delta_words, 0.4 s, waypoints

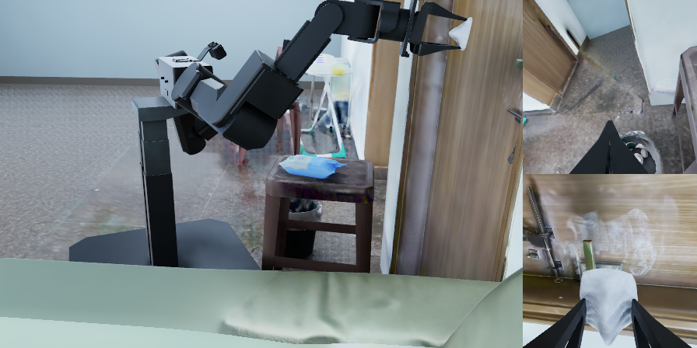R 347 57 883, 97 12 -20, 12 -99 -3, 43. L 120 405 1897, 91 38 19, 3 39 -92, 0. Base. Camera 1105, 0 34 94, 100 0 0

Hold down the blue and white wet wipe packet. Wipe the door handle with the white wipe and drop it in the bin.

R right 0 close 43 L right 0 tipaway 0 B499520504
